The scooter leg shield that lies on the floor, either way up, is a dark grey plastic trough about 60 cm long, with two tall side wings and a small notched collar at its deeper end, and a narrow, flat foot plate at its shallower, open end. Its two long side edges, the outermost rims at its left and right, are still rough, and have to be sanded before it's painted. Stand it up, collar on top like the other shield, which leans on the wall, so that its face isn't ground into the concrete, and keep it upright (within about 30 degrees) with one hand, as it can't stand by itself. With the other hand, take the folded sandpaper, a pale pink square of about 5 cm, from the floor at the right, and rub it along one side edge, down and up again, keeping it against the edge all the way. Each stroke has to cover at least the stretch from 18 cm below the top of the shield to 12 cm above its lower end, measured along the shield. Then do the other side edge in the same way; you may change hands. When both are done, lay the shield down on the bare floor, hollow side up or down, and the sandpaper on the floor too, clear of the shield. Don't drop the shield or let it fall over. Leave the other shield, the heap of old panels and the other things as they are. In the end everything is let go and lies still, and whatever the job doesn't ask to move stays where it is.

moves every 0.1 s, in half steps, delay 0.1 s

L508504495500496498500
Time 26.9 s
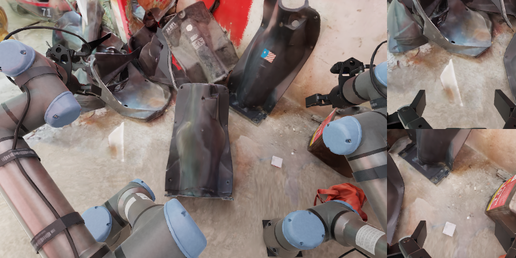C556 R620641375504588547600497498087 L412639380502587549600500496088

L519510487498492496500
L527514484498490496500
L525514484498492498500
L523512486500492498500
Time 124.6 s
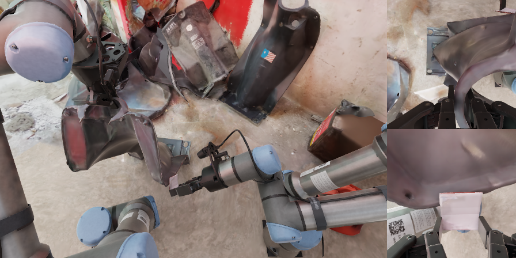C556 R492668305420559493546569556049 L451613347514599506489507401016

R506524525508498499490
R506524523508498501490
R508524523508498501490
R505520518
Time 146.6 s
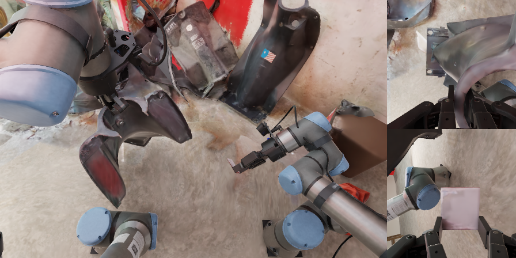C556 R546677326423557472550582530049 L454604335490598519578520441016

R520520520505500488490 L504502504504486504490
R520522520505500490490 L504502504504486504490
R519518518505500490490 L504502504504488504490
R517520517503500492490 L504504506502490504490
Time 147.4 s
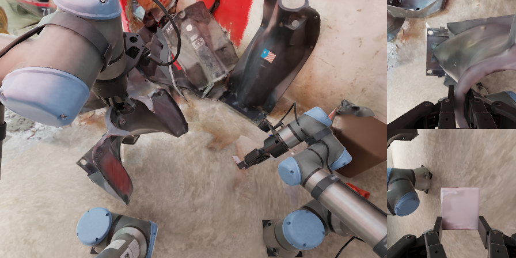C556 R553684333431567475559573533049 L455605336481596520585526454016

R520522520503500490490 L503506508504488506490
R519518518503500492490 L504506506504488506490
R519520518503500490490 L505508510504490506490
R519518518505500490490 L505510512503490508490
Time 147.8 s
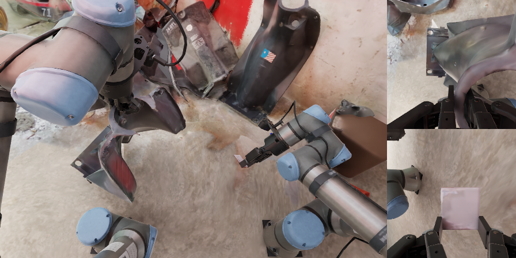C556 R556687336435572476563569535049 L456607337476595520587530461016

R520520520505500490490 L505512514503490508490
R520520520505500490490 L505510514503490508490
R518520520503500490490 L505510514503490508490
R521520518503500488490 L505512514503490508490
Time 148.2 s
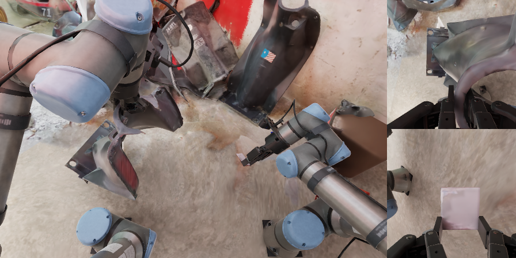C556 R560691340439576478567564537049 L457609339470593520587535467016

R519518518503500490490 L505512512503490508490
R519520518503500490490 L505514514503492508490
R519520518503500492490 L507516515503492510490
R520520520503500490490 L507518517503492510490
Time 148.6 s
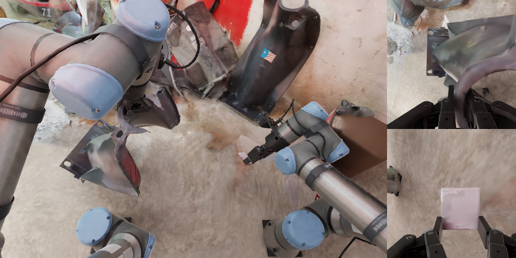C556 R563694343444580479571559538049 L458611342464591519587540472016

R520520520505500490490 L507518519503492510490
R518520520505500488490 L505518518503492510490
R518520520505500490490 L505520518503492512490
R519518516503500490490 L505516516503492510490
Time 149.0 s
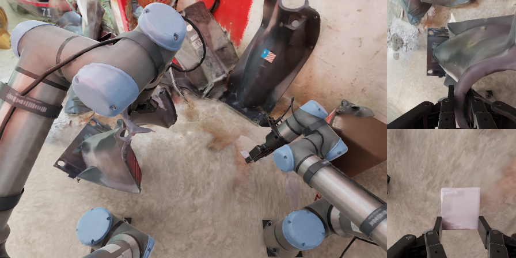C556 R567698347449584481575554539049 L459615344457588518586546477016

R519518518503500492490 L505520516501494510490
R519518518503500490490 L505522516501494510490
R518520520503500490490 L507528519501494512490
R518518520503500490490 L507526519503494512490
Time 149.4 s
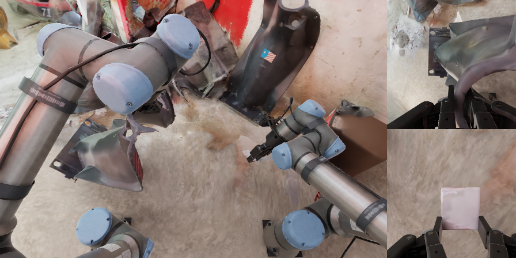C556 R570701350454587483578549540049 L459619347451585517583552481017

R519518518503500490490 L507526519503494512490
R519518518505500490490 L505526516503496512490
R519518518505500490490 L505526518503494512490
R513514513502500494490 L503518512501498508490
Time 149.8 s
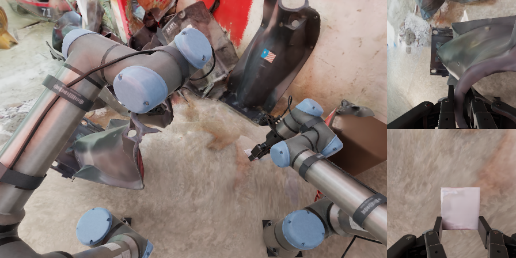C556 R574704353459590485580543541049 L460624350444581516580558485017

R513514511500500494490 L503518510501498508490
R513514513502500494490 L503522508501498508490
R517516517503500492490 L505530510503496510490
R517518517503500492490 L505530510501498510490
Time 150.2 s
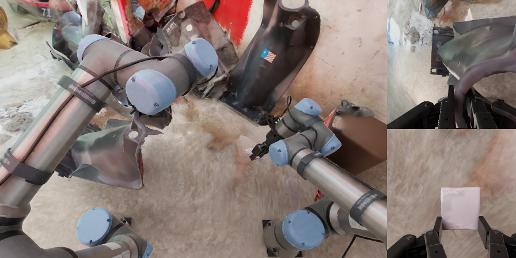C556 R576707355463592486582539542049 L461628352439578515577563487017

R517518515503500492490 L505530510501498510490
R517516515505500490490 L505528512501498510490
R517516515505500490490 L505530512503498510490
R519518516503500490490 L505530510501498510490
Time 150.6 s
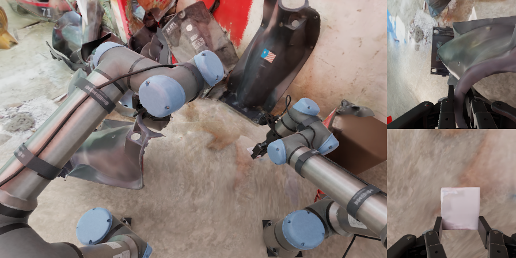C556 R579709358468594489584534543049 L461634354434574514573567488017

R511514509 L504520506502498506490
R511514509500500494490 L504520504502500506490
R511512511502500494490 L504522502502500506490
R517518515503500492490 L506530502501500508490
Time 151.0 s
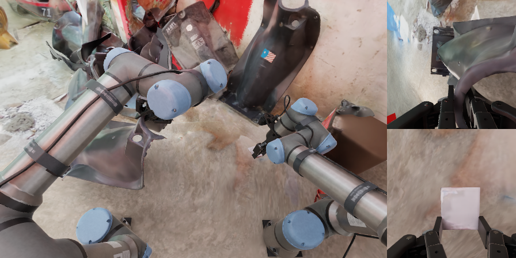C556 R582712360472595490585530543049 L462638354431571514570570489017

R517516515503500492490 L506530502501500508490
R519518516503500492490 L504532500501500508490
R517516515503500492490 L504532502501500508490
R517516517503500492490 L506532502501500508490
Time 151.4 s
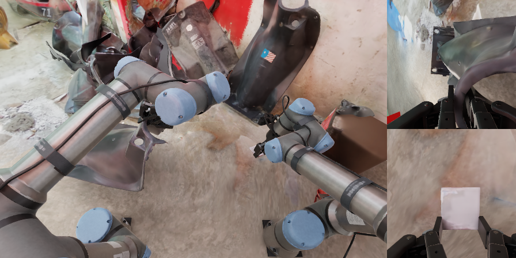C556 R585715363477597491587525543049 L462644354428568514567574490017

R517518515503500490490 L506530502501502508490
R511512511502500494490 L504520502
R511512511502500494490 L504520498500500504490
R513514511502500494490 L504522496500500504490
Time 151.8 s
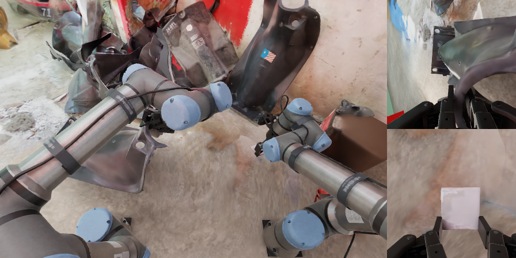C556 R587717366481598493588520544049 L463649354425565514564576490017

R517520513503500492490 L506530494502502506490
R517520513503500492490 L504532494502502506490
R517520513503500492490 L506532496502502506490
R519518516503500490490 L504532494500502506490
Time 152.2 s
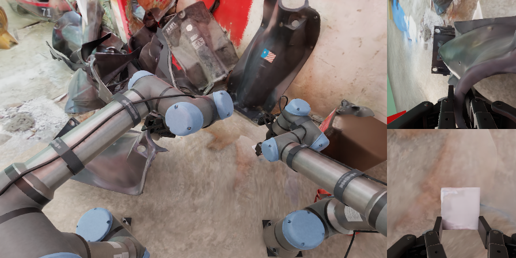C556 R590720369485599495588516544049 L464654353423562515561578490017

R517518513503500490490 L506530494502502506490
R517520513503500492490 L504530494502502506490
R509512509 L504520498
R511516507500500496490 L504520498
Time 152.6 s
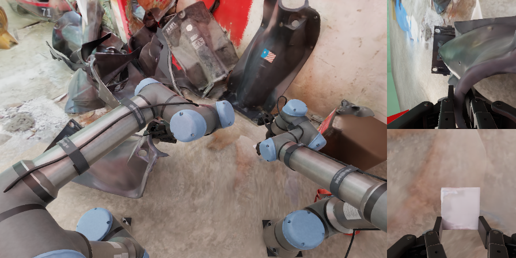C556 R593723371490599497589510545049 L464660352421559515558580489017

R511516507500500494490 L504522500500502502490
R515522511501500492490 L504532498
R513522511503500492490 L502534498
R513524511502500494490 L502532498502502502490
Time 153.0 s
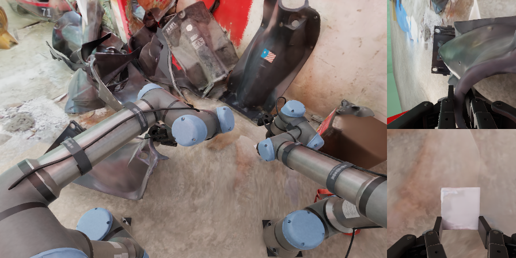C556 R595726373494600498589507545049 L465664352421559515558581488017

R513524511502500494490 L502532498
R513522511502500494490 L504532498
R513522509501500492490 L504532498500500502490
R510516505 L504522498
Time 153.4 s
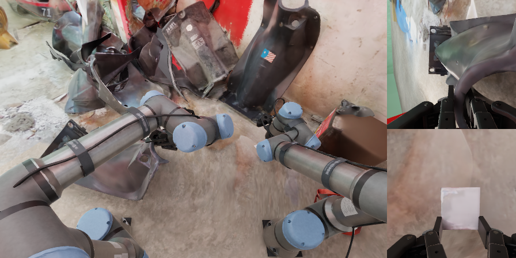C556 R597729375497600500589503545049 L465670351420558516557582489017

R506516502 L502520498
R502516502 L502520500
R502520502 L502526500
R502520498 L502522502
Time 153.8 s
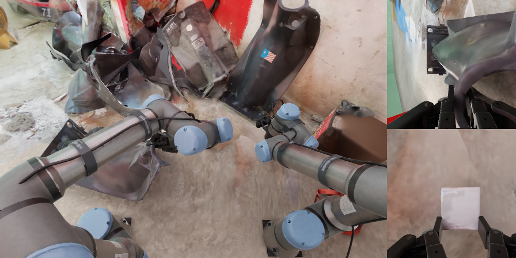C556 R598732376499600499589501545049 L465674351420557516556582488017

R502518500 L502520500
R502516498500500498490 L502518500
R502516500 L502516500
R502514498 L502514502
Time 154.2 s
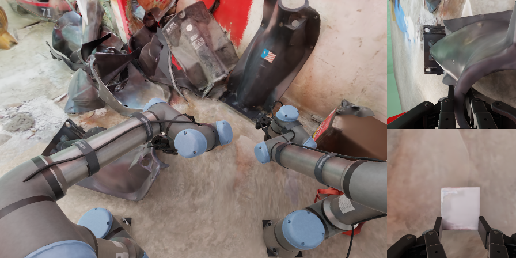C556 R598735377499600500589501545049 L465678351420557516556582488017

R502514498 L502512502
R502510498 L500512502
R502510498 L500512500
R502510500 L500510500
